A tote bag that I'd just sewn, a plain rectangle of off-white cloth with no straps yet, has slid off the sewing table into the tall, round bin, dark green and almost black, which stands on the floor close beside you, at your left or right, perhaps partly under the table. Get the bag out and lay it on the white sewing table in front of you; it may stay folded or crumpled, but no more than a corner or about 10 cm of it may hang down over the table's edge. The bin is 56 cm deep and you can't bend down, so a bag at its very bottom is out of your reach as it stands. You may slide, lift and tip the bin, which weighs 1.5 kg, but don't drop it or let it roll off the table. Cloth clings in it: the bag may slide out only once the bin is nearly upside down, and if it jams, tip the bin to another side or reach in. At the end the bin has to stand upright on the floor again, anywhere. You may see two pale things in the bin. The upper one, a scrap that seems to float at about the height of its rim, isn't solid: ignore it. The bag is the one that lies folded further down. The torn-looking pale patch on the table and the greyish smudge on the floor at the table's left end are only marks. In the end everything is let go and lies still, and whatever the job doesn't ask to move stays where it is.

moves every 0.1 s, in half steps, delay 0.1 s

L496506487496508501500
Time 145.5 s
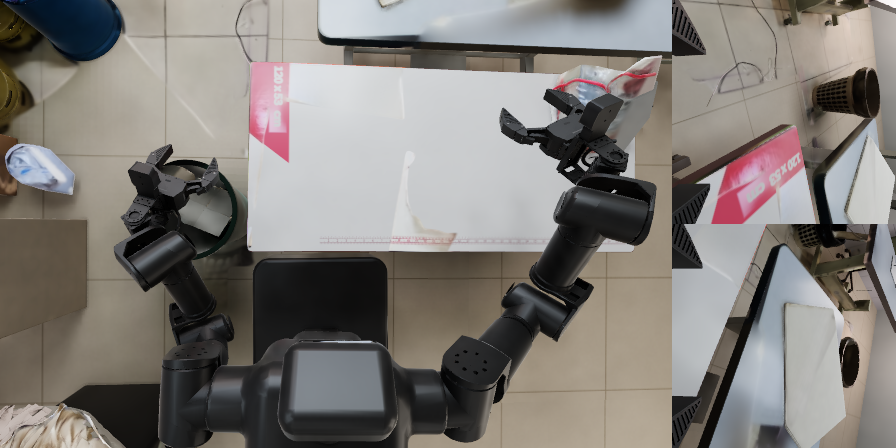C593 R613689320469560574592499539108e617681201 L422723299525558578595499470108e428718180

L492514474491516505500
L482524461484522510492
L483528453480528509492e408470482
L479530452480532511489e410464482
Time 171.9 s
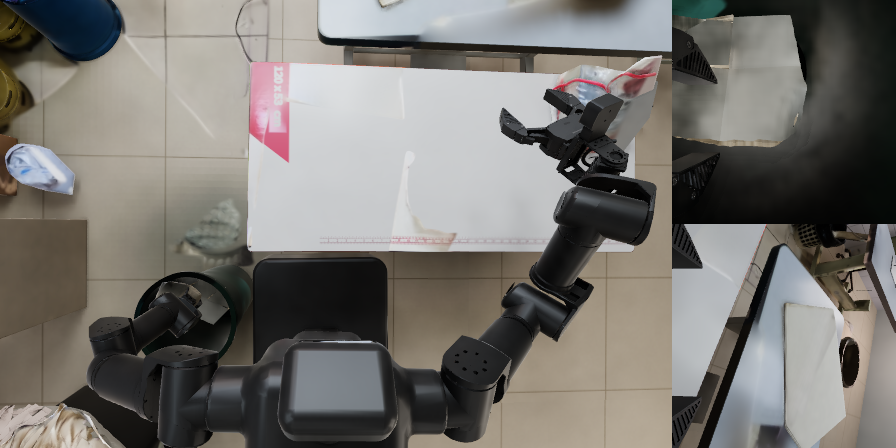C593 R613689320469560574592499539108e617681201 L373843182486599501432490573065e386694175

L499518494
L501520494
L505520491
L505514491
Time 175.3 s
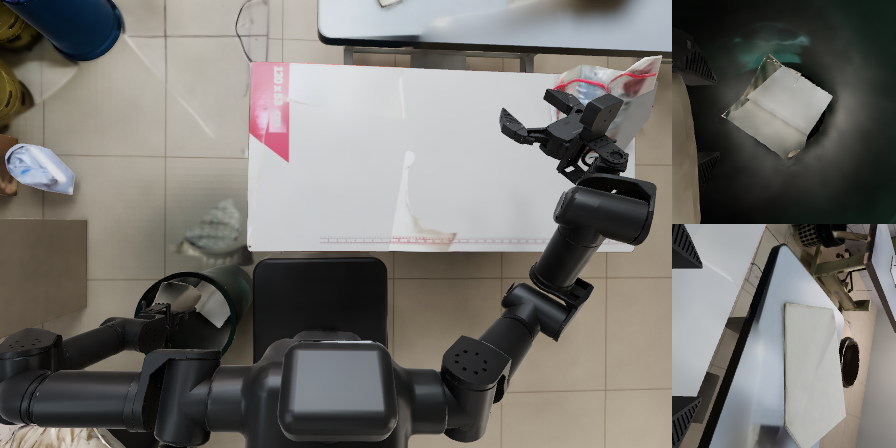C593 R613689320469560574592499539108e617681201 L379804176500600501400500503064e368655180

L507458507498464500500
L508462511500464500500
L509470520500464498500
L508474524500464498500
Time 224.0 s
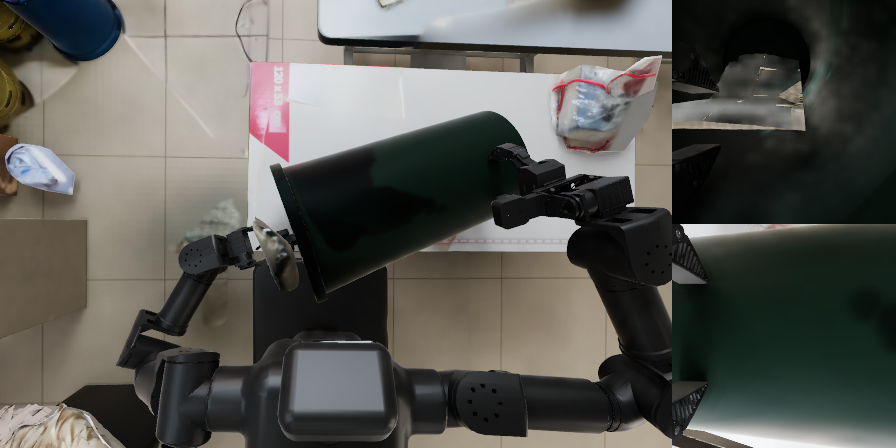C593 R598687274492597523470475592089e635636177 L512732247594521529486596475050e402707171

L526496514
L528494513
L519496509
L515496508
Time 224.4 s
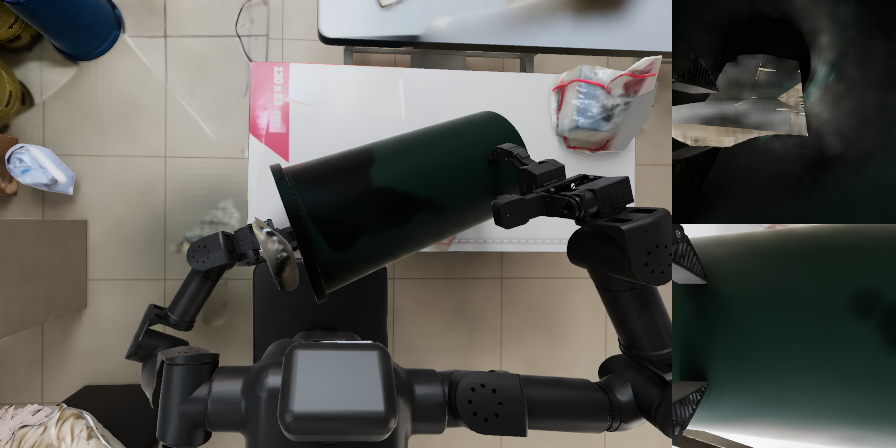C593 R598687274492597523470475592089e635636177 L516732249594521528486596475050e405709173

L513496508
L515494508
L515496508
L515496508
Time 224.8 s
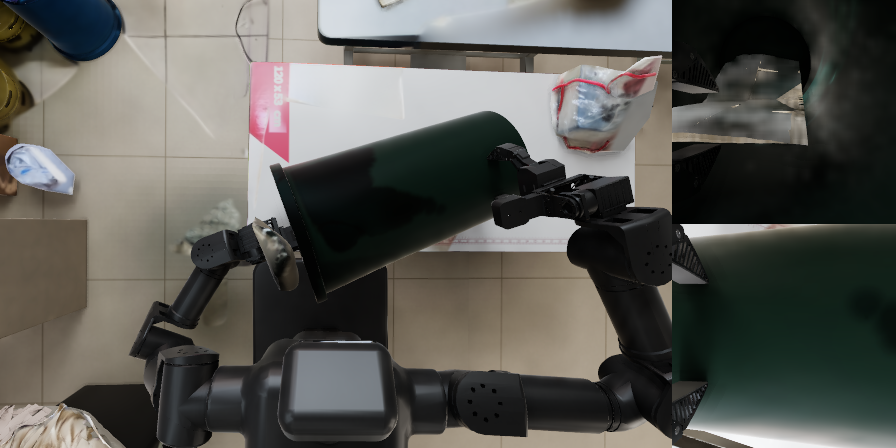C593 R598687274492597523470475592089e635636177 L519732250594521528486596475050e407710174

L515496508
L509496505
L504496503502502500460
L502496502502502500460
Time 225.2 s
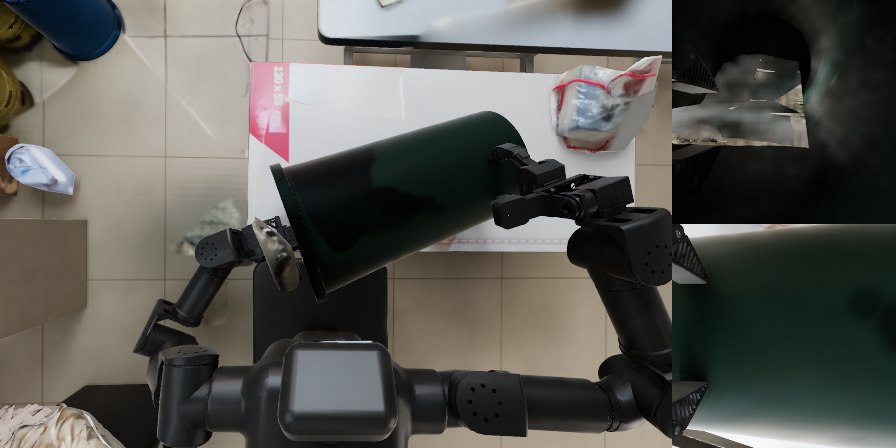C593 R598687274492597523470475592089e635636177 L521731251594521528486596475045e408711175

L501496504500500500460
L502498502500500498479
L502498502502500498490
L500498502500500500491
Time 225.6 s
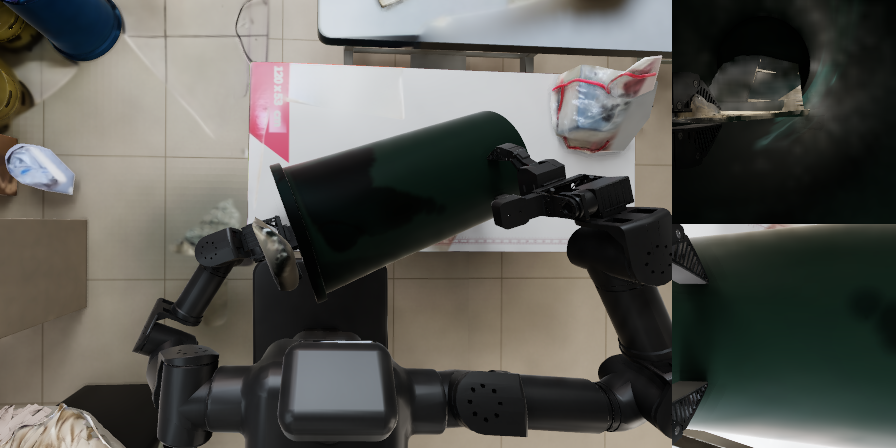C593 R598687274492597523470475592089e635636177 L521731251594520528486596476011e408711175

L500496502500500500491
hold
hold
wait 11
L477492494
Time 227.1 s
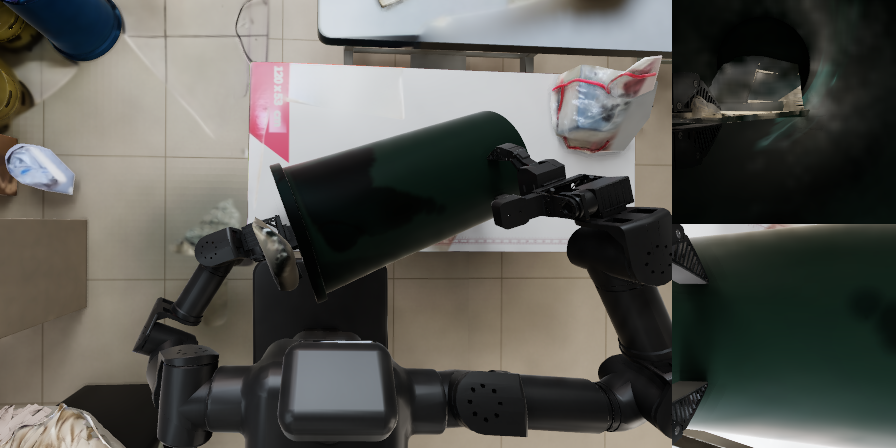C593 R598687274492597523470475592089e635636177 L521731251594520528486596476010e407711175

L453482487502498498491
L438478480
L435478476502500498491
L458486485
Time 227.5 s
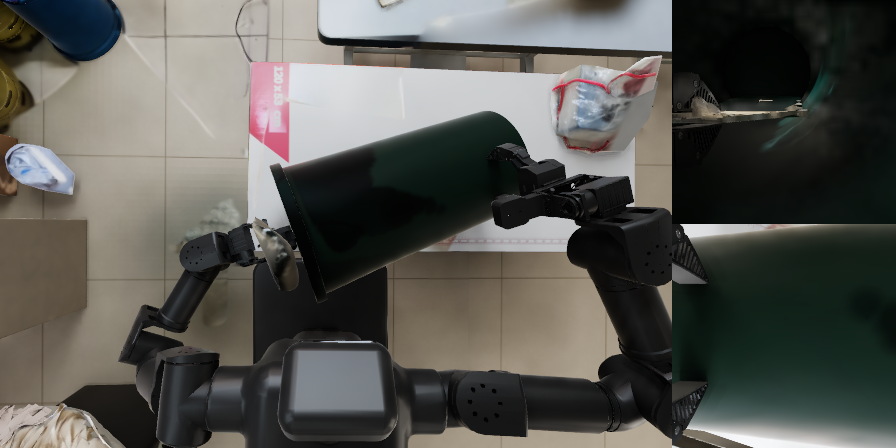C593 R598687274492597523470475592089e635636177 L511727249594519529488597477010e401707172

L458488485
L446478482500498498491
L455486487
L456488485
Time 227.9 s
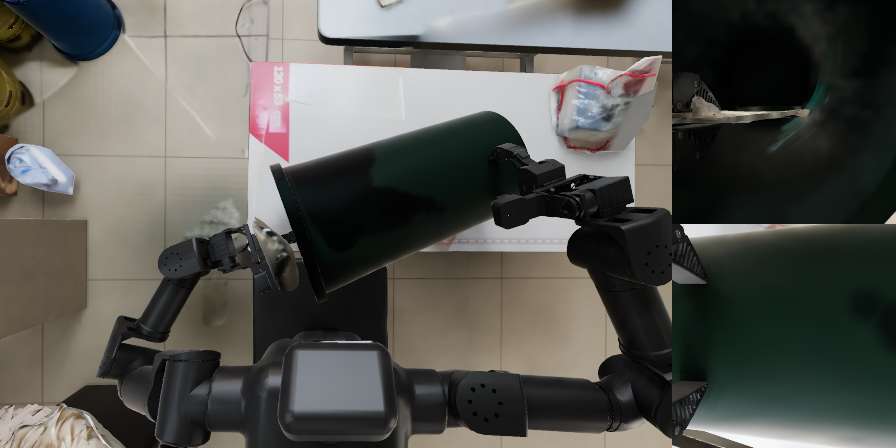C593 R598687274492597523470475592089e635636177 L502723246594518530488597479010e393700168

L444482481500502500491
L453488487
L453490493497506506491
L440486495493510509491
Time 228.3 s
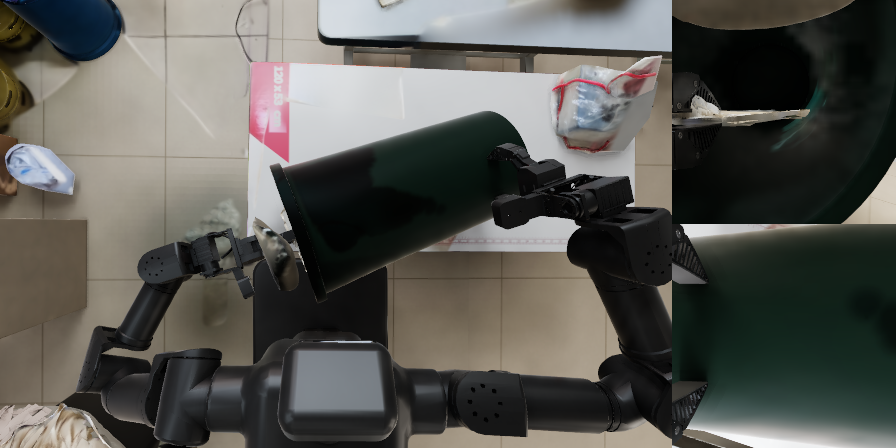C593 R598687274492597523470475592089e635636177 L493719244594518528488597479010e387694166

L441492501494508511491
L443488503494508511491
L437480504492512511491
L444482509496510510491
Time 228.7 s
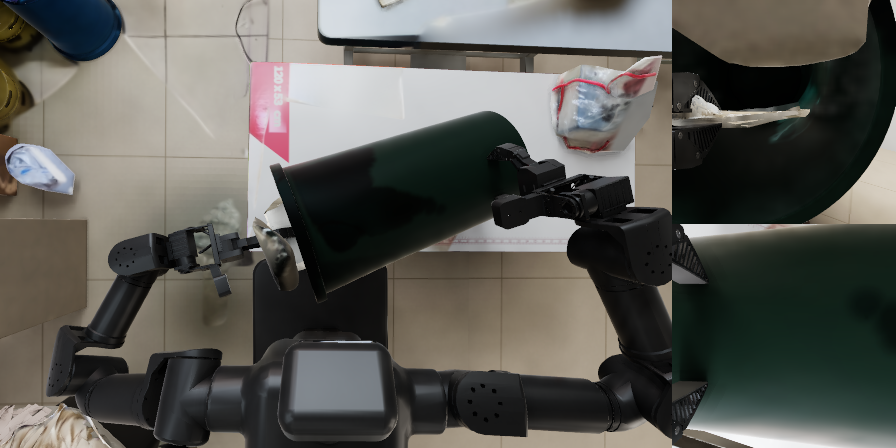C593 R598687274492597523470475592089e635636177 L481715243595525520480595476010e379683171

L441472515498510510491
L431460516496512512491
L423448524498512514491
L428446523500514514491
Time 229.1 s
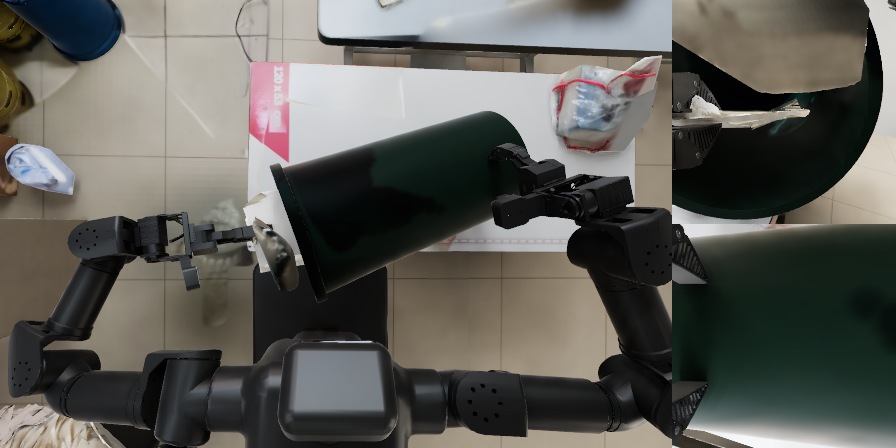C593 R598687274492597523470475592089e635636177 L468708245594532511471593475010e372670180

L434440520502514514491
L437438516502512512491
L442432511502510512491
L446428510502510510491
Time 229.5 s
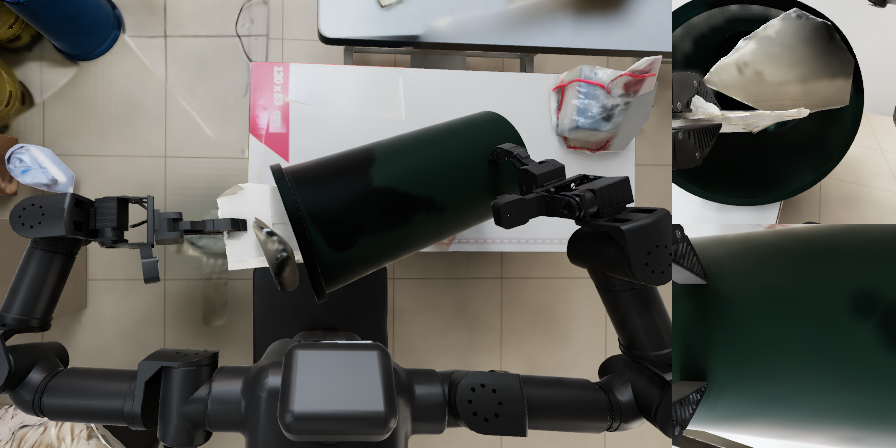C593 R598687274492597523470475592089e635636177 L456695248591540502461590479010e369655188

L451422504504510511491
L457424501507508509491
L460420498507506509491
L462420496505506507491
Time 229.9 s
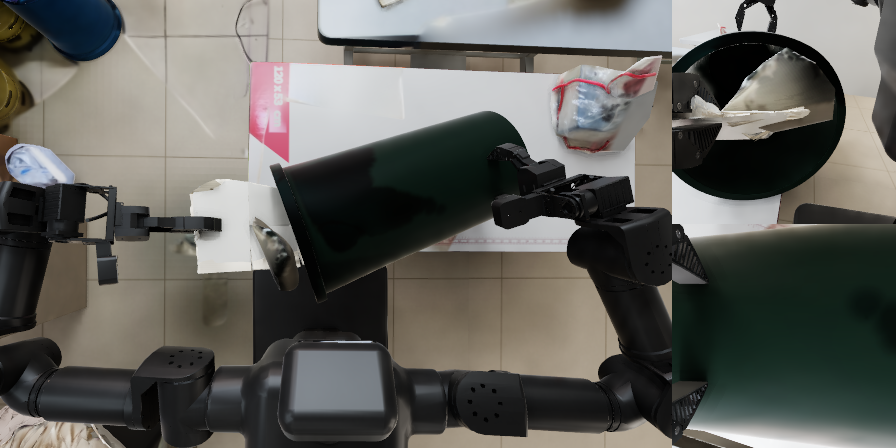C593 R598687274492597523470475592089e635636177 L446678248588547497453587484010e369651190

L464418494505506507491
L468418495505504507491
L470416495507500507491
L472414496507498505492
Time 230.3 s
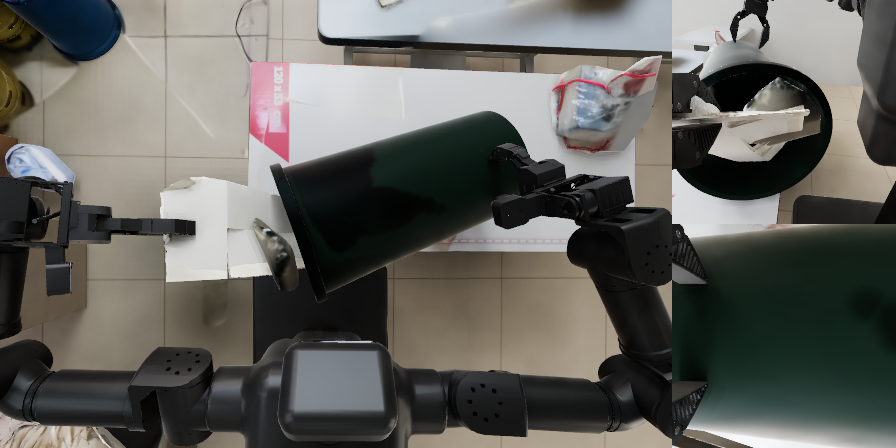C593 R598687274492597523470475592089e635636177 L439662247586551495448585488010e369646189

L474412500504496503492
L477412505502494500492
L478410513505488497492
L479410521503482494492e500452486
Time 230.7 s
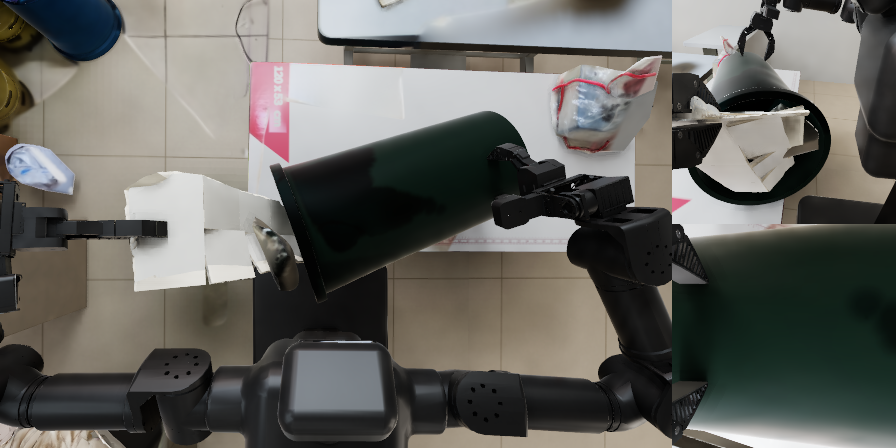C593 R598687274492597523470475592089e635636177 L434644247585553499448584488010e368641188

L476416535501476494492e503440482
L479426545499472492492
L480436553498470488492
L481440560500470488492
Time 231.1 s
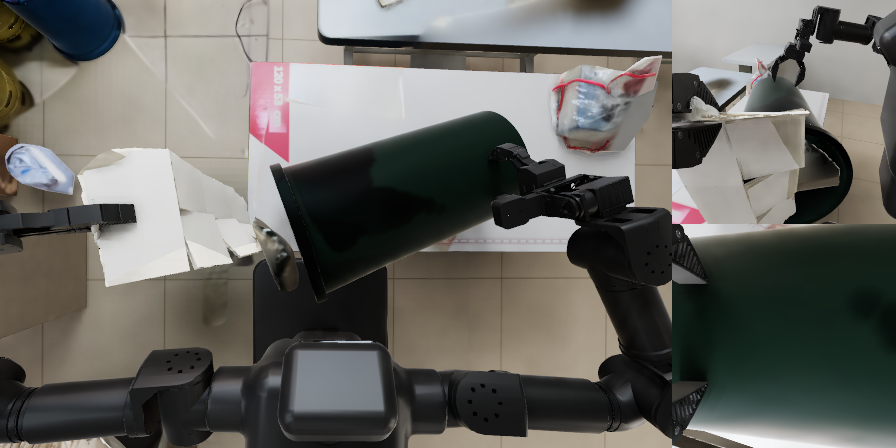C593 R598687274492597523470475592089e635636177 L430627254587548515456587480010e369633186

L482452564500474490492
L484464566500476490492
L488478553499482492492
L489482555501484496492
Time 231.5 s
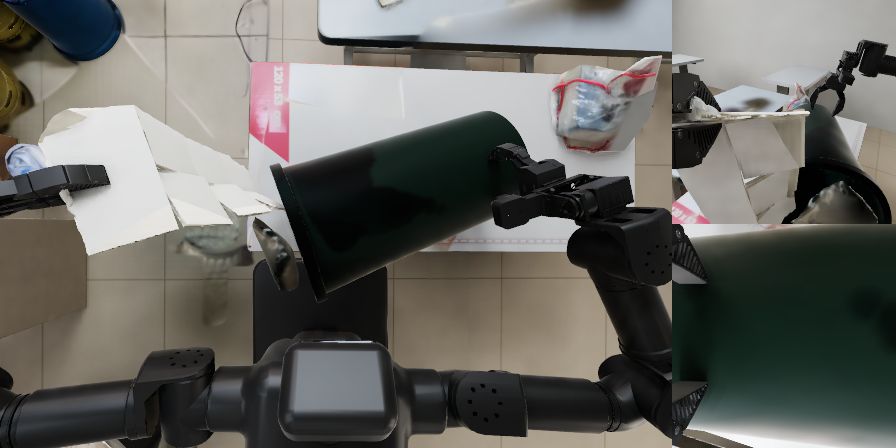C593 R598687274492597523470475592089e635636177 L427617267586541530467590473010e370626186

L490482565500484498492
L491486559500486498492
L496490562500486500492
L499488569500486502492
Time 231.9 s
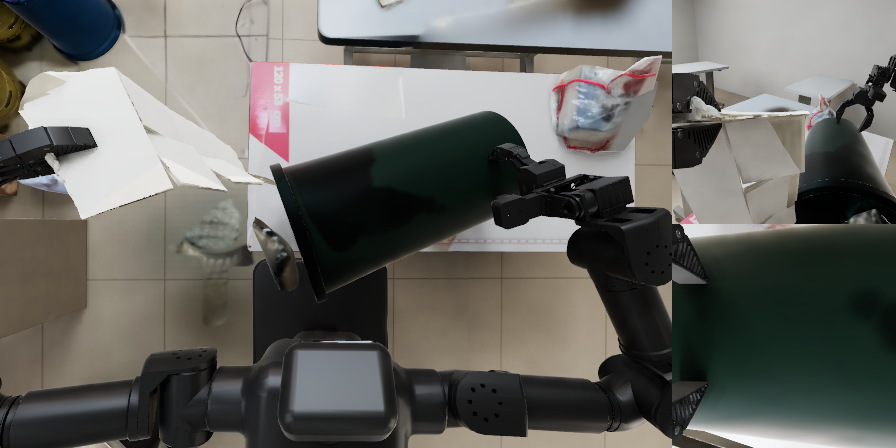C593 R598687274492597523470475592089e635636177 L426613278583538540472591471010e373619190

L502486563500488502492
L508490564500488502492
L516492567499488504492
L515494559499490504492
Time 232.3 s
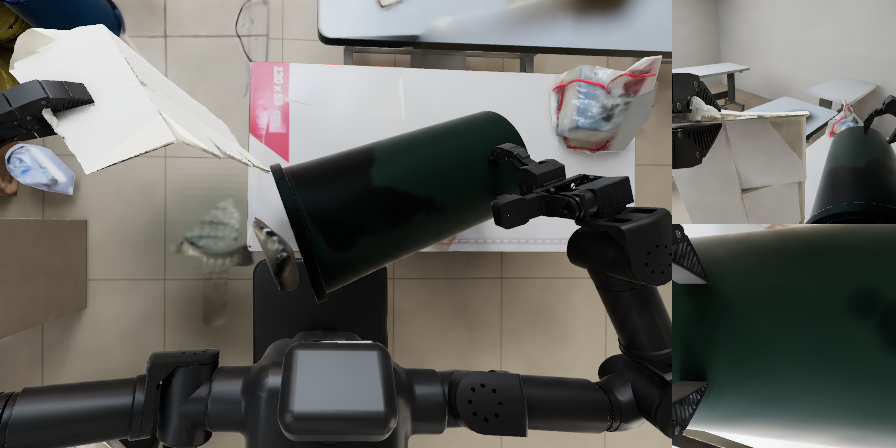C593 R598687274492597523470475592089e635636177 L427610291579539547473591469010e378612196

L524498556500492502492e521486536
L533500562498492502492e524486540
L536498552497496504492
L536502544
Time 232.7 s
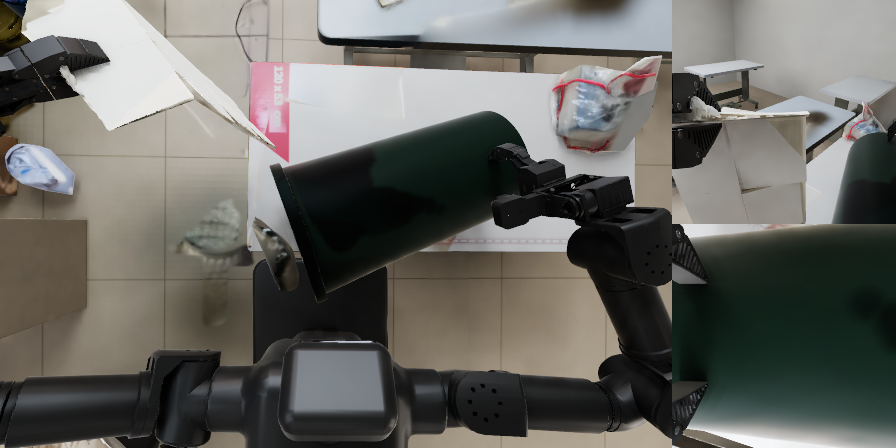C593 R598687274492597523470475592089e635636177 L433609303575541551473590467010e383607203

L534506540500496502492
L533510534
L529506525
L518508517498500502492
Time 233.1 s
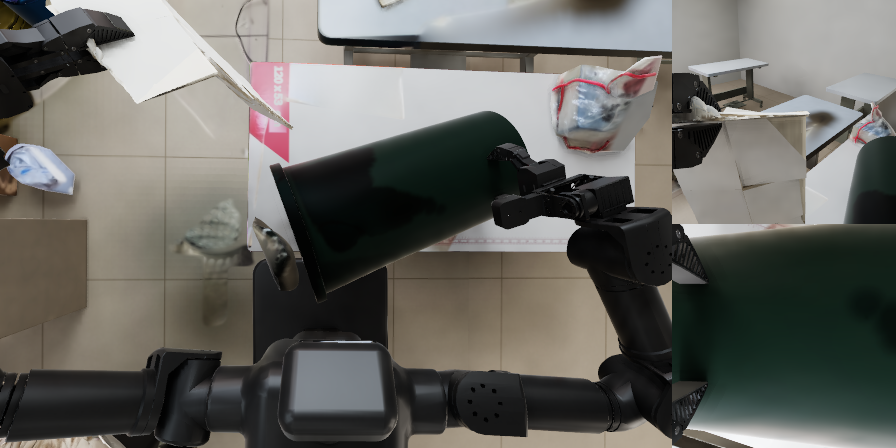C593 R598687274492597523470475592089e635636177 L440609310574542552472590467010e387604208

L512504514
L512504512
L514504512
L513504510498498502492
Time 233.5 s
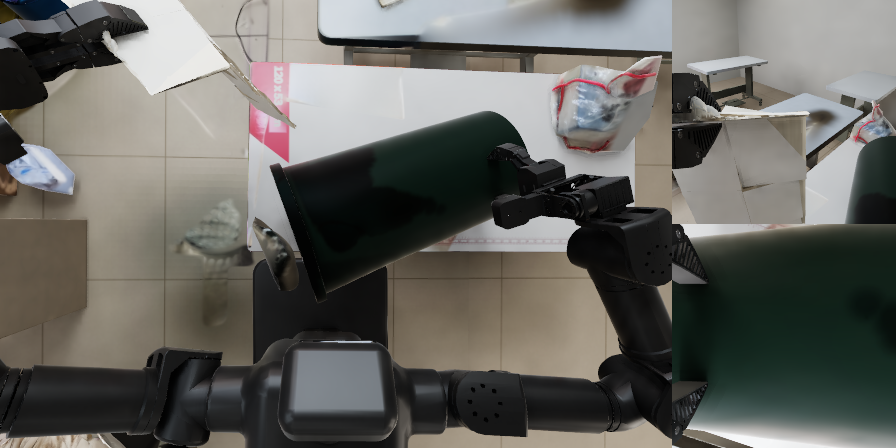C593 R598687274492597523470475592089e635636177 L444610313574543552471590466010e390603210

L511504510
L511504508
L511504508
L507504507
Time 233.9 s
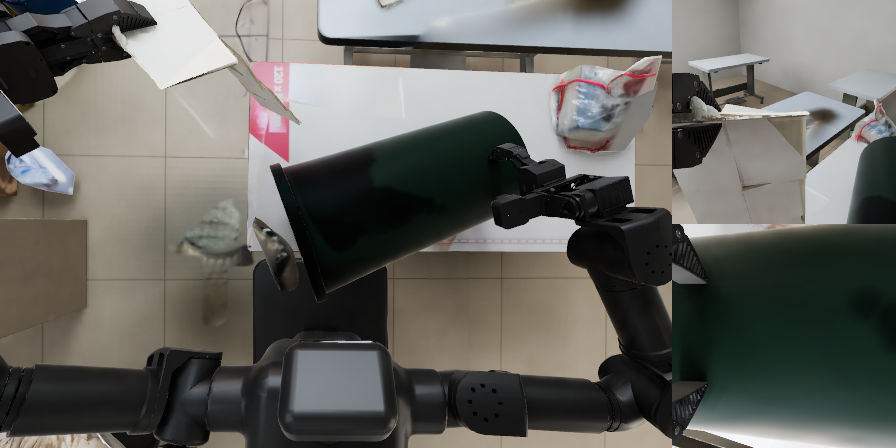C593 R598687274492597523470475592089e635636177 L446610314573544552471589465010e391602211

L504504503
hold
hold
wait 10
L524512504502502500492
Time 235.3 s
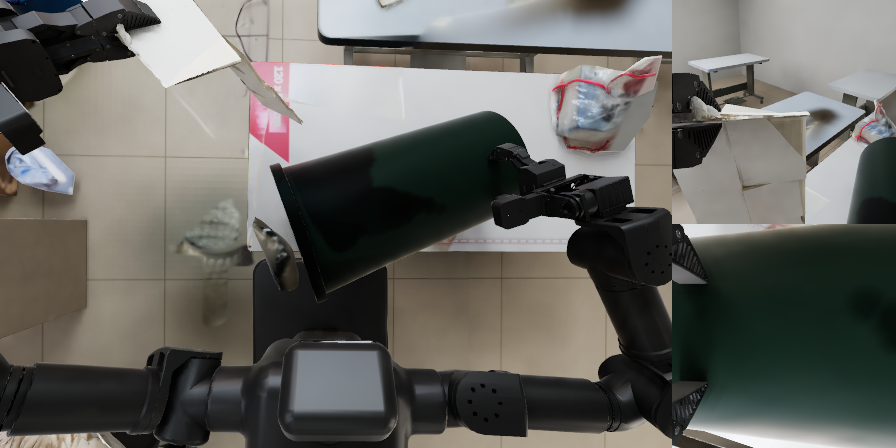C593 R598687274492597523470475592089e635636177 L447610315573544552471589465010e392602211

L549522508504504501492
L566530504504506501492
L570530505504504501492
L558526503502504500492
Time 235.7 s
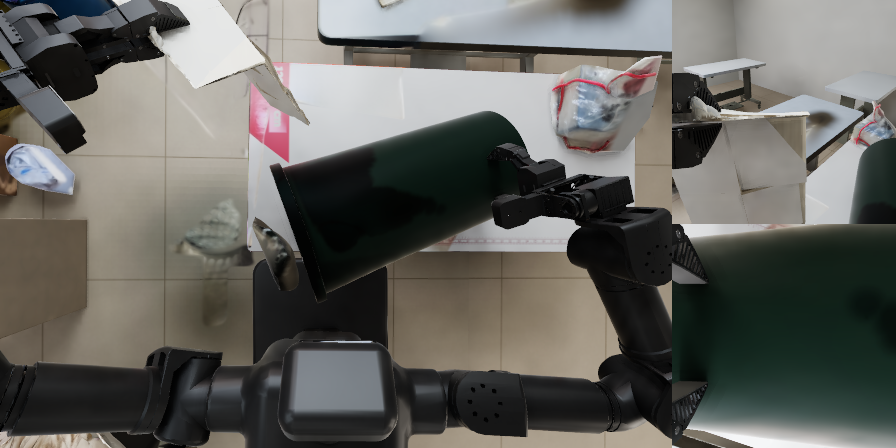C593 R598687274492597523470475592089e635636177 L456615317574542552471590468010e393601212

L561522501504506501492
L564524506504504501492
L561526501502504500492
L561524501504504501492e508502513
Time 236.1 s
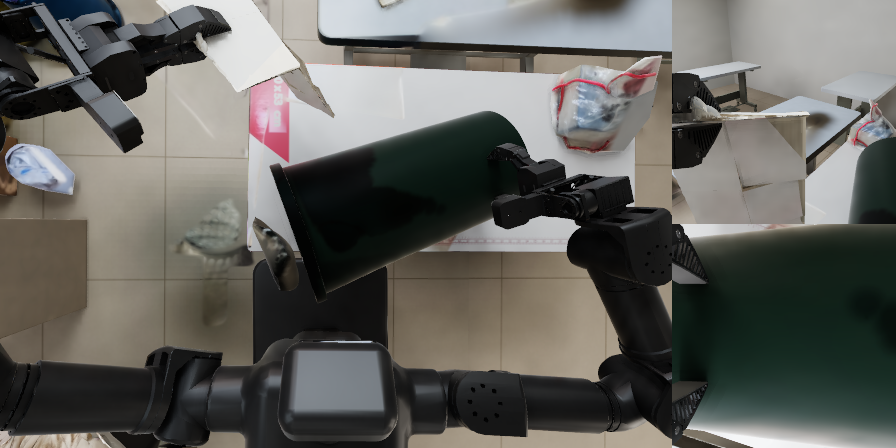C593 R598687274492597523470475592089e635636177 L468620318575541552470591471010e396599214

L566528506504504501492e511504518
L564522502502506498492
L562522502502506500492
L566524506504504501492
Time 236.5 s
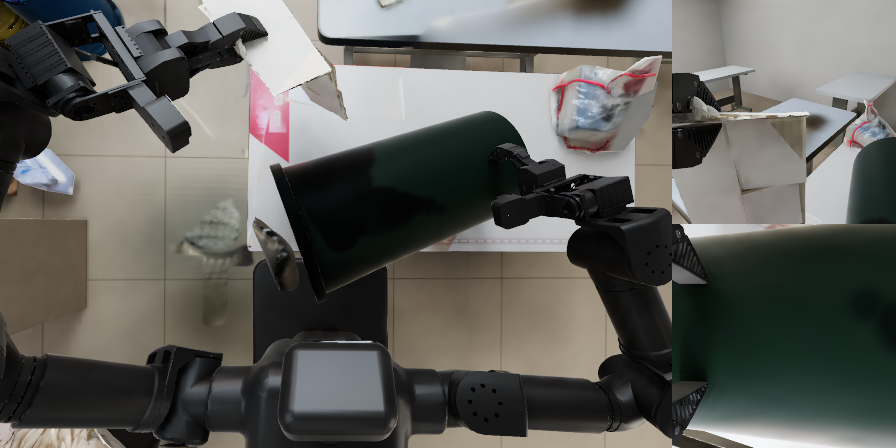C593 R598687274492597523470475592089e635636177 L480625320576539551470592475010e399599217

L562524504502506500492
L560526503502506500492
L564524508
L562522504502504500492
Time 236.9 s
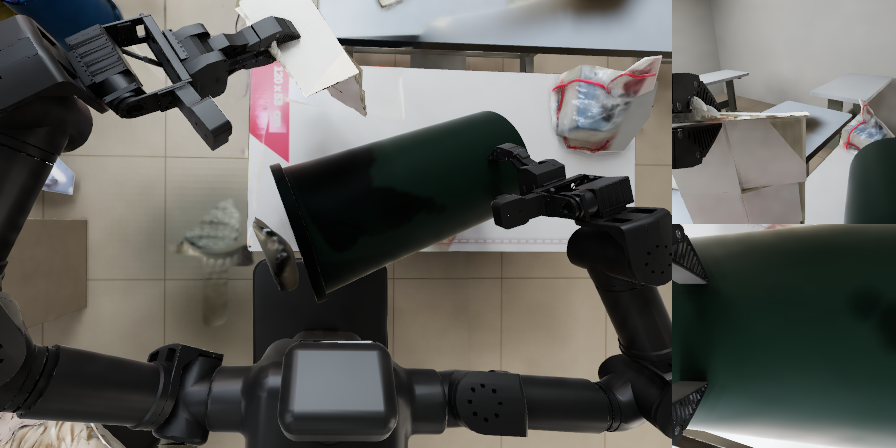C593 R598687274492597523470475592089e635636177 L492629322578538550469592477010e404598221

L562522502502506500492
L566524506502506500492
L560520507e526512528
L560518507502504498492e526514528
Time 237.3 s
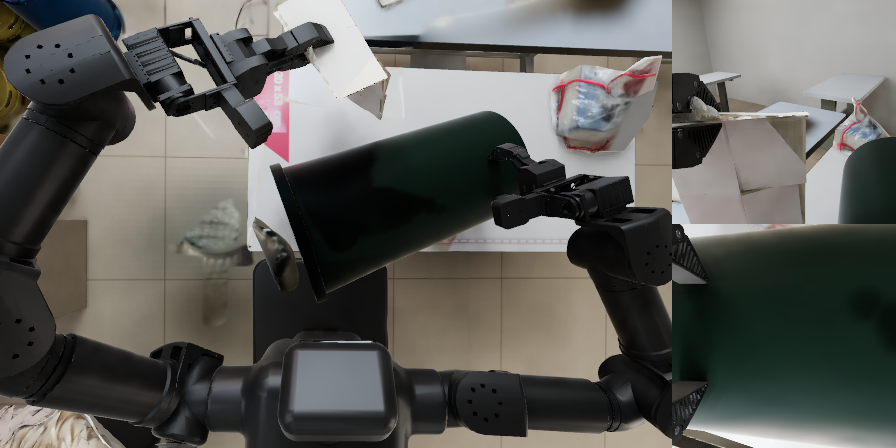C593 R598687274492597523470475592089e635636177 L504634323579538548468593480010e411598226

L567518508
L562520506502504500492
L560518507502506500492
L565518512
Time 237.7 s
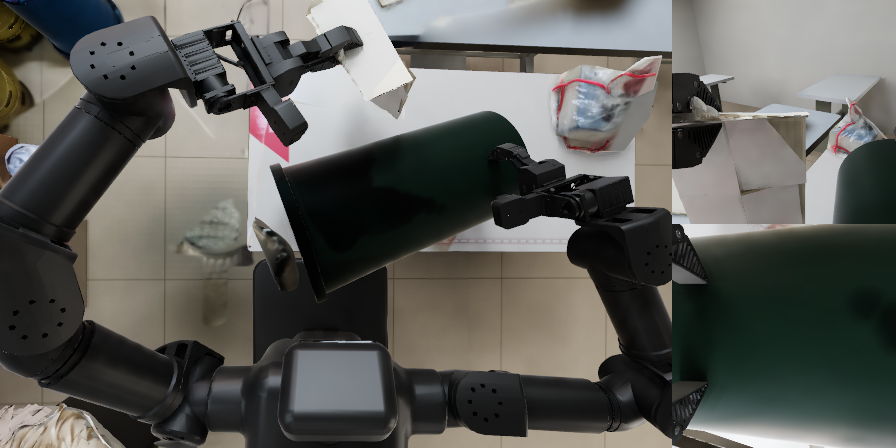C593 R598687274492597523470475592089e635636177 L516638324581536547469593482010e417600231

L560516507500504500492
L558514507500506500492
L563514512e536530532
L548512505e523526524
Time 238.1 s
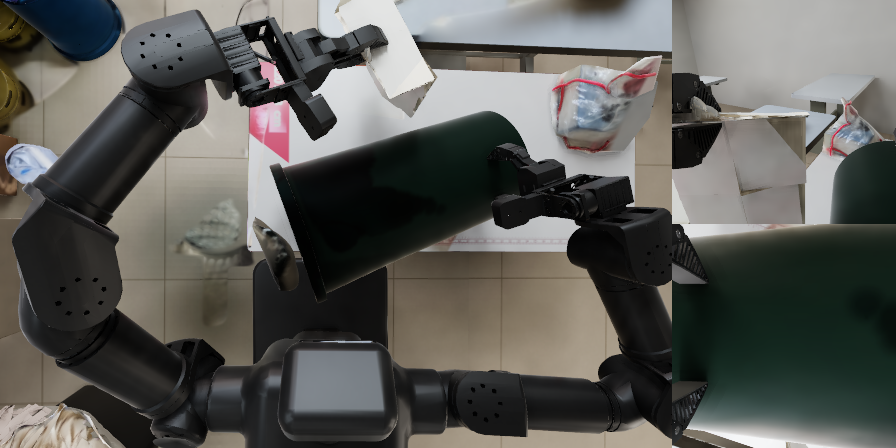C593 R598687274492597523470475592089e635636177 L528642327582537545468593483010e425603236

L548510503500504498492
L555512511500506498492
L542534503498512500492
L514546504498512500492
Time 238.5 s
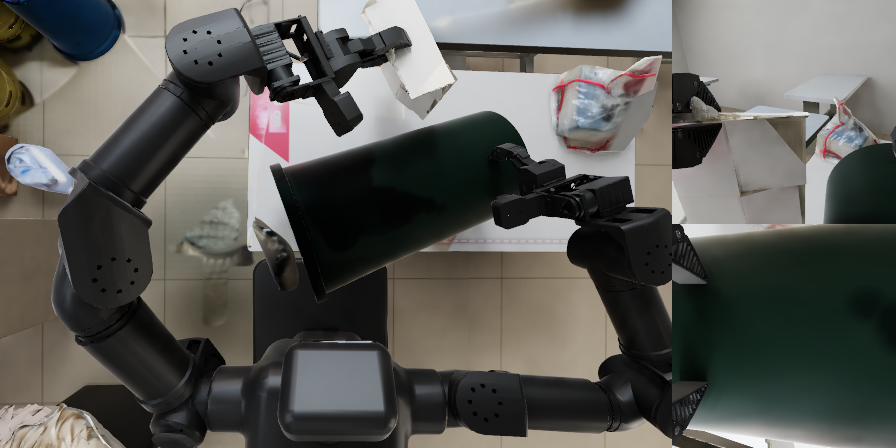C593 R598687274492597523470475592089e635636177 L538645327584536541467593484010e432609241

L489554508500512502492
L486554502500514502492e498560524
L471556502498510502492e489560521
L465552501496508499492
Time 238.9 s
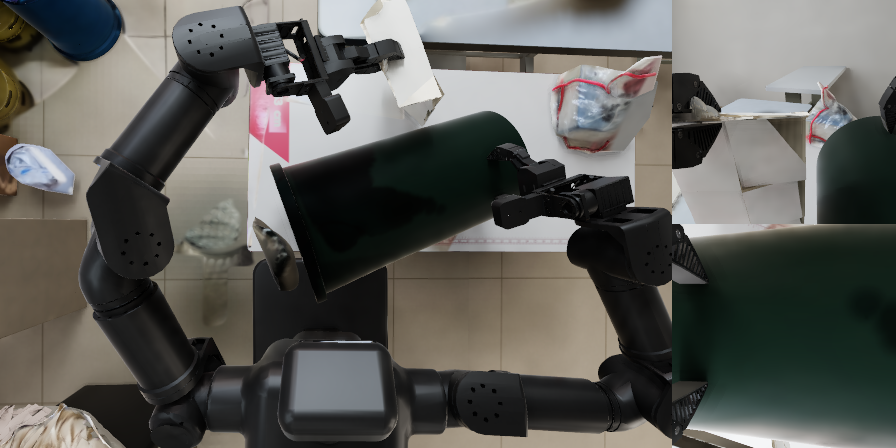C593 R598687274492597523470475592089e635636177 L536656328586538533464592487010e434618246

L456554497497508504492
L450552498499506504492
L459536502
L460538500497502504492
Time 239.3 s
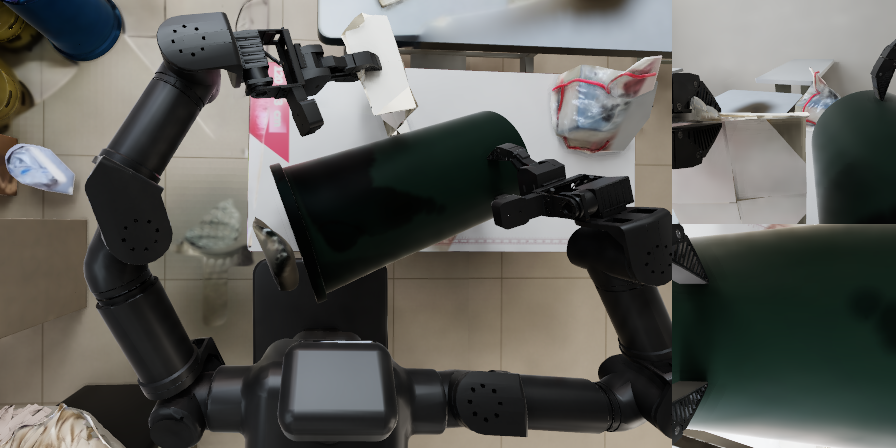C593 R598687274492597523470475592089e635636177 L528667327587540528462592488010e431626248

L454542495497504506492
L460538500
L462538500e476522500
L456544495499502504492e476526500
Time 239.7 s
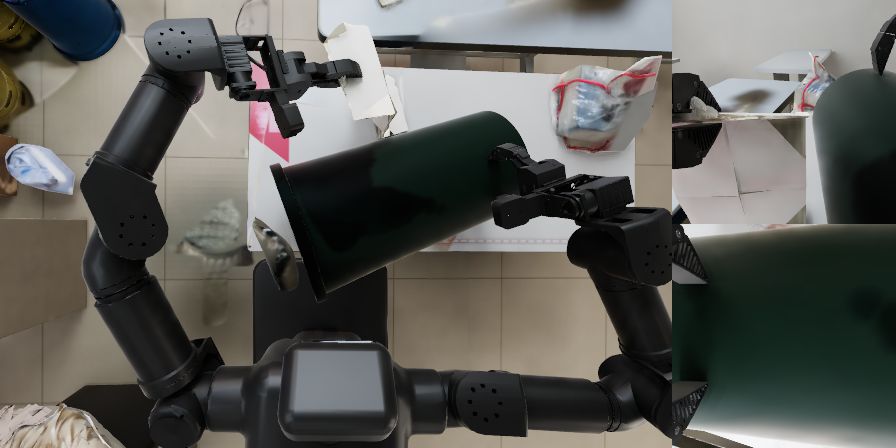C593 R598687274492597523470475592089e635636177 L519675327586543526459590488010e428629248

L462538494
L468534495498502502492
L460542494500502502492
L462540498499500504492
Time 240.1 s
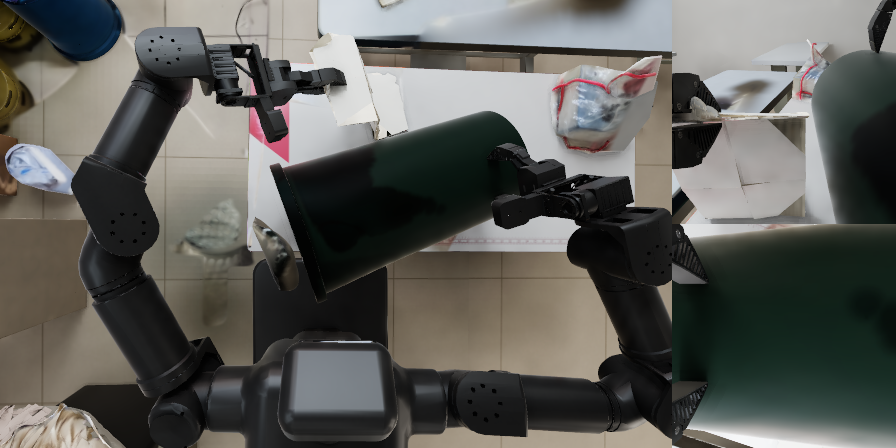C593 R598687274492597523470475592089e635636177 L511683326586545525457589488010e424633248

L462542496497502504492
L457558493497502506492
L458558494497500508492
L457568489496500510491
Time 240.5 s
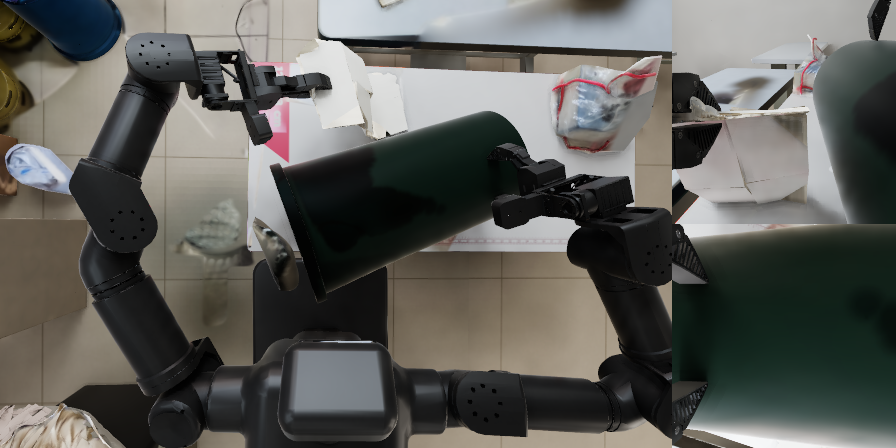C593 R598687274492597523470475592089e635636177 L504688326586544525458590488010e422636248

L452582486496502512491
L456582485496502512491
L454586481496502514490
L451596476494502513490
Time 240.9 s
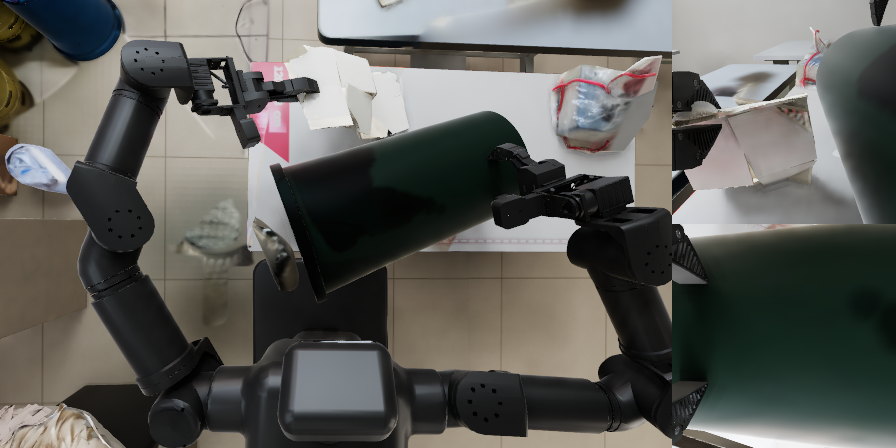C593 R598687274492597523470475592089e635636177 L498694326586544525457590489012e419639247

L457592475494502513490
L460596471494502513488
L459598467492502511487
L466588468493504509487
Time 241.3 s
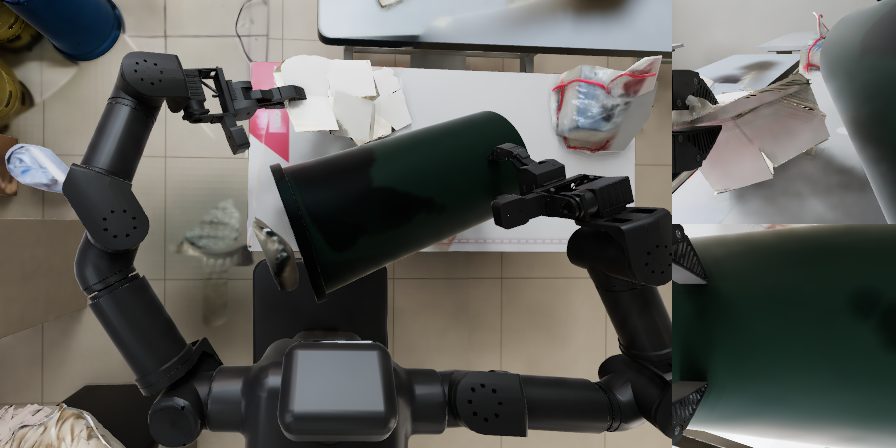C593 R598687274492597523470475592089e635636177 L489706324584548526454588488013e416642246

L473566476495502503490
L467548489500498502492
L475540490500498502492
L480538487498500500492
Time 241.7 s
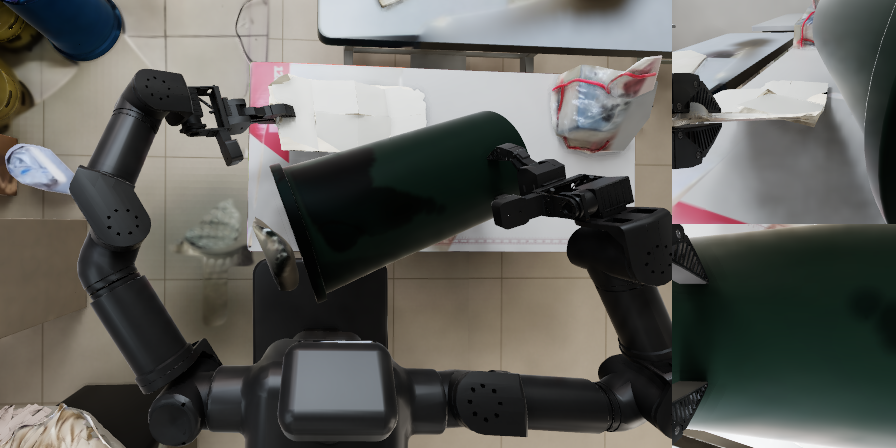C593 R598687274492597523470475592089e635636177 L482720320582551524451586486010e414647245

L476544484
L468556483
L472550486
L483530491500498502492e487510494
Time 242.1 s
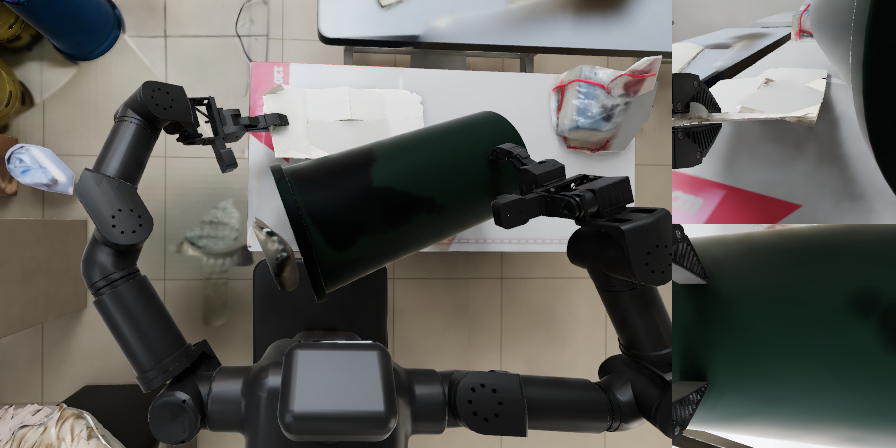C593 R598687274492597523470475592089e635636177 L478728317583551524451586486010e413651245

L485526492e485508492
L489522490
L491524491
L493516493
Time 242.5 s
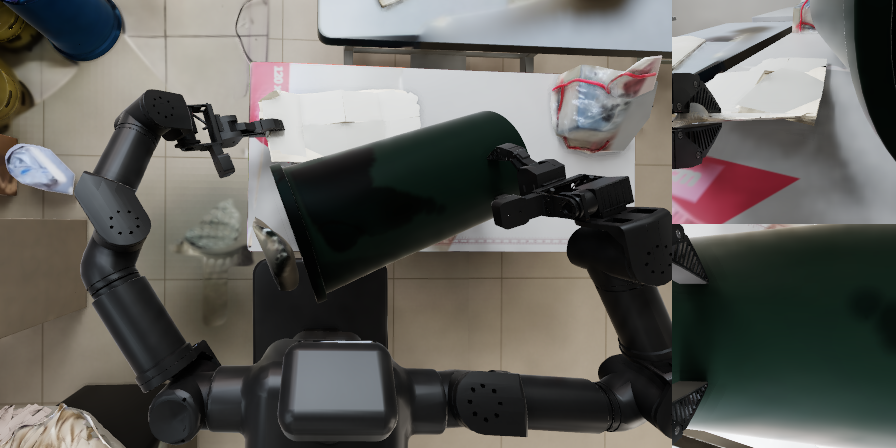C593 R598687274492597523470475592089e635636177 L475734315582551524451586485010e411653244

L493514495
L492514497
L493516495
L493514495
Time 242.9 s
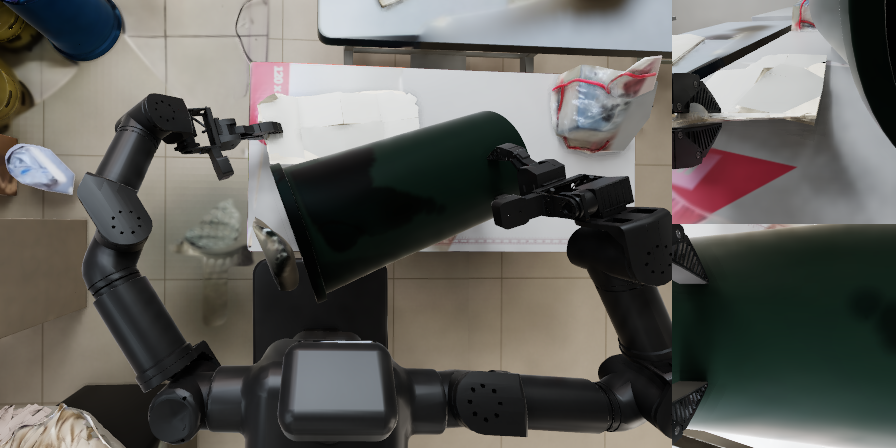C593 R598687274492597523470475592089e635636177 L473736314582551524451586485010e411655243

L493512495
L493514495
L494510497
L496506499
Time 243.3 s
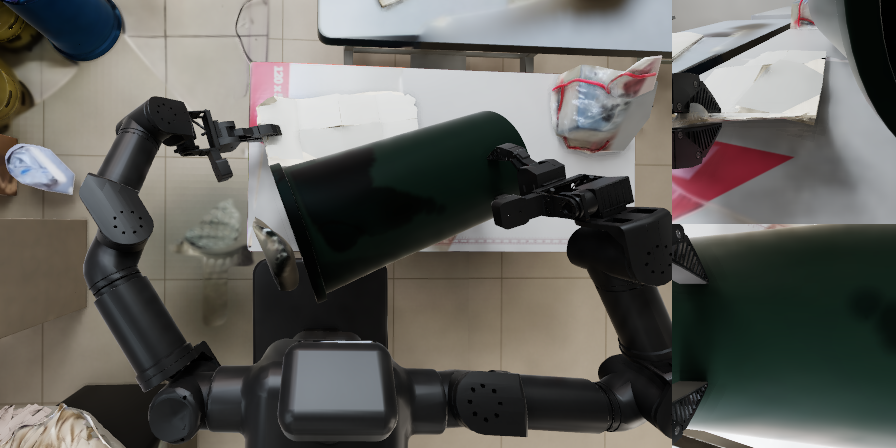C593 R598687274492597523470475592089e635636177 L472739313582551524451586485010e411656243

hold
hold
hold
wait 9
L500500500500498500533
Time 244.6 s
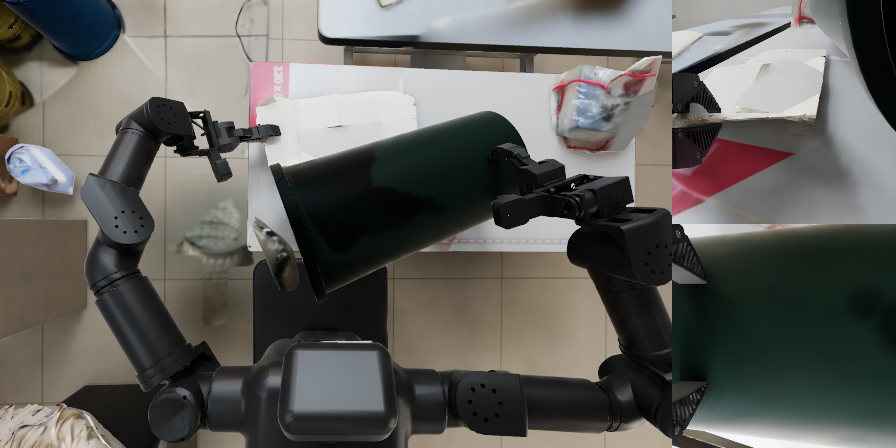C593 R598687274492597523470475592089e635636177 L472739314582551524451586485010e411656243

L500500500500498500533
L502496500500500498527
L501494504502500498511
hold
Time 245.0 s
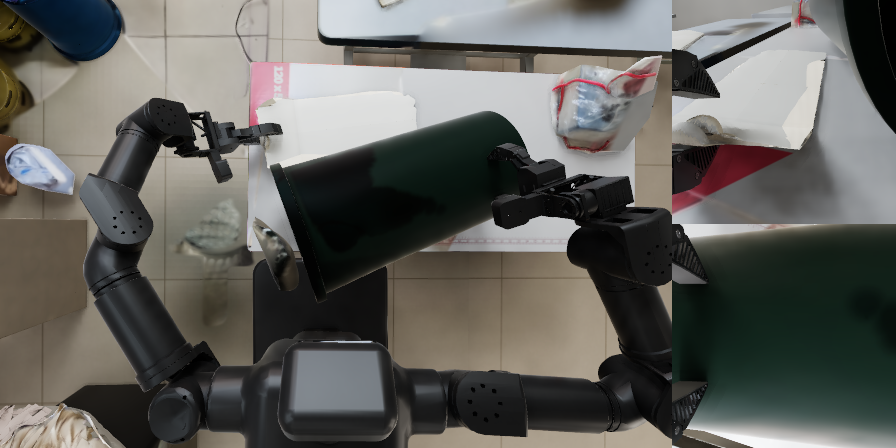C593 R598687274492597523470475592089e635636177 L472739313582551524451586485040e410656243

hold
hold
hold
L481498495499500504500
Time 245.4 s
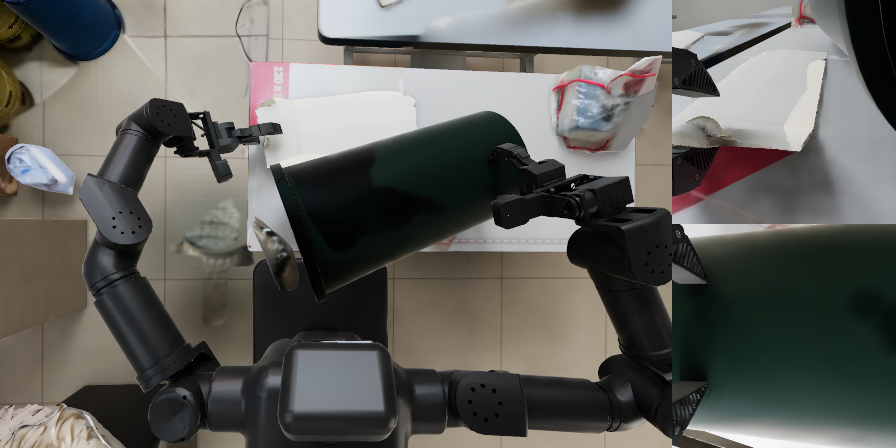C593 R598687274492597523470475592089e635636177 L472739313582551525451586485041e410655243

L459496488496500510500
L442494483496500512500
L440490481496500512500
L437486478496500510500
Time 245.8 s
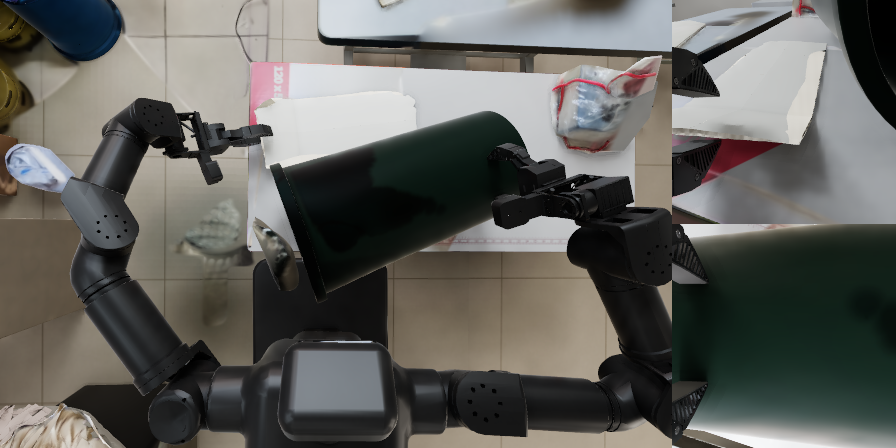C593 R598687274492597523470475592089e635636177 L463738311579557524446582483041e405652241

L437480478497500508500
L436464480499500504506
L440448483500500500506
L448428482501500496511
